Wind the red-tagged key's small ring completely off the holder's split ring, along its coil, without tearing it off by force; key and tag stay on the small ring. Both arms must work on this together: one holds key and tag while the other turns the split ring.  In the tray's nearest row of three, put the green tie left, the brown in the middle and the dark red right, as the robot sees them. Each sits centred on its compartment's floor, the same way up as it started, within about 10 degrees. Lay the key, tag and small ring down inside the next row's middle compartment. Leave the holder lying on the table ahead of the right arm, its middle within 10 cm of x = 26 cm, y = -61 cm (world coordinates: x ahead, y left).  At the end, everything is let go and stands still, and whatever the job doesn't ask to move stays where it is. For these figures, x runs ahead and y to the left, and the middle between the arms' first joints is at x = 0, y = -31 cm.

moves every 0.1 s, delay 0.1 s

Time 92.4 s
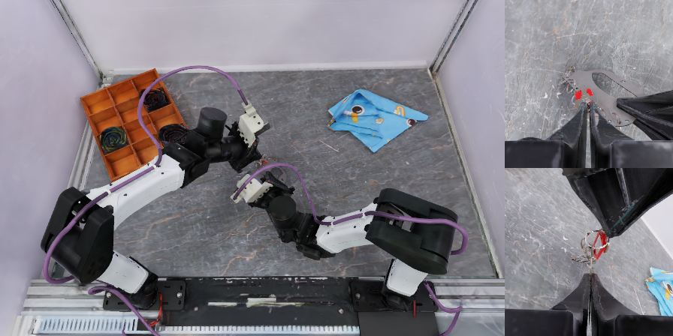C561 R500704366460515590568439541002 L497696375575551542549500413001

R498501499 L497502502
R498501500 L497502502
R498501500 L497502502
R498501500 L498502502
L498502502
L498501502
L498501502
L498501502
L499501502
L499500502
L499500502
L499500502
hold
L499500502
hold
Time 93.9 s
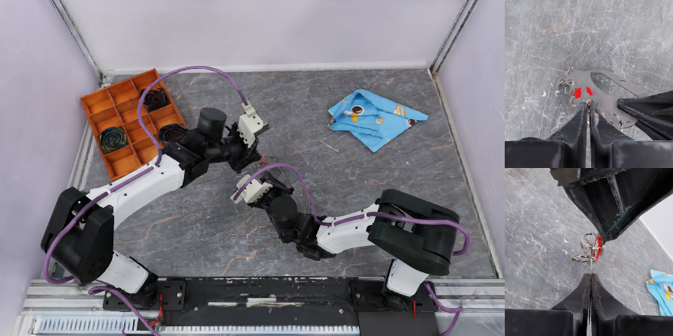C561 R500704366459515590568439541002 L496697375575551541549499413001

hold
hold
R502501501502500497499
R504502502503500494499
R507503503504500491499
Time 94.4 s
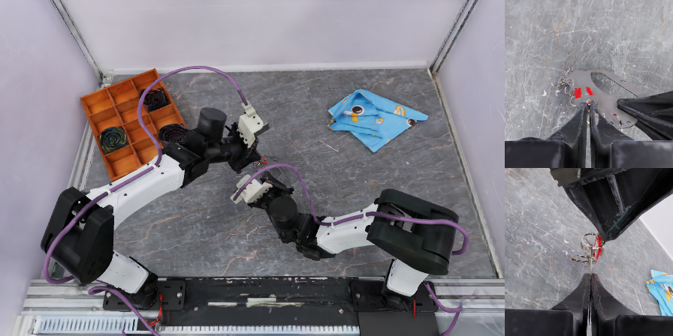C561 R500704366459514590568439541002 L496697375575552542549499413001

R509504503505500489499
R511505504506500488499 L499498501
R512506505506501488499 L499498500
R513507507506501488499 L498497500
R514507507505501488499 L498496500
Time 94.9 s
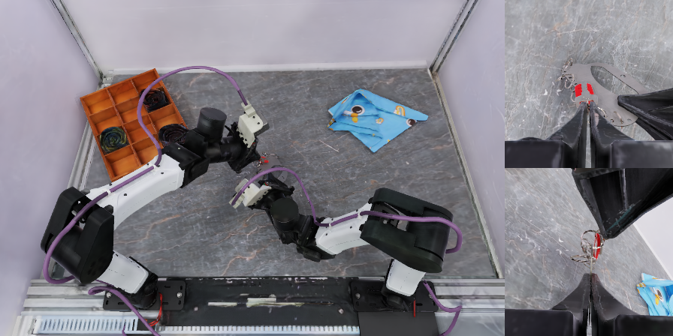C561 R500704367458512590563432538002 L496697376574552542549499413001

R515508507505501487499 L498496499
R515509507505502486499 L498494499
R513509506504502488499 L499494499
R513508505502503490499 L499494499
R513507504501503492499 L500494498
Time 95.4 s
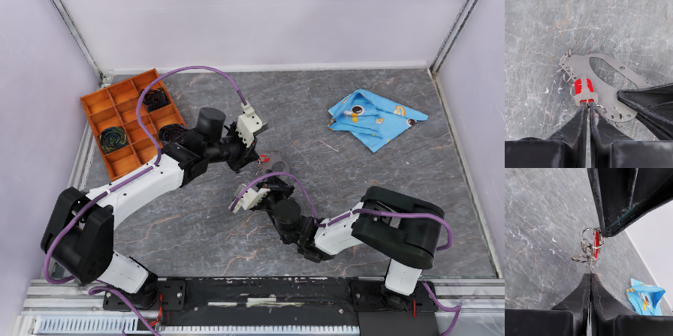C561 R501705368457510590556425536002 L495697376574553542550500413001

R513507504500503493499 L500494498
R512507504500503493499 L500494498
R512508503500503494499 L500494498
R511507503499503494499 L501495498
R509507502499503496499 L501496499
